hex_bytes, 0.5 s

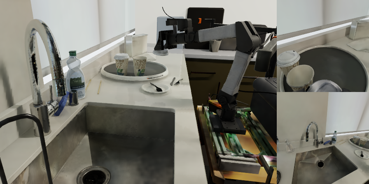R 129 209 1248, -66 18 73, 74 0 67, 73. Camera 403, 0 36 93, 100 -1 0

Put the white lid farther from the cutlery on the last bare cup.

85067F9FE8B67D37D80DB
